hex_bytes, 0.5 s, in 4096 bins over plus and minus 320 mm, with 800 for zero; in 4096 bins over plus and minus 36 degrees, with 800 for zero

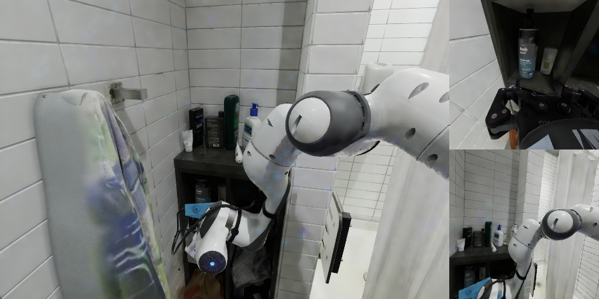R -65 589 736, -10 32 94, 99 1 10, 88. Camera 663, 0 38 92, 100 0 0

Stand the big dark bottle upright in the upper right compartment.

7FC7FF8007F98047FB010
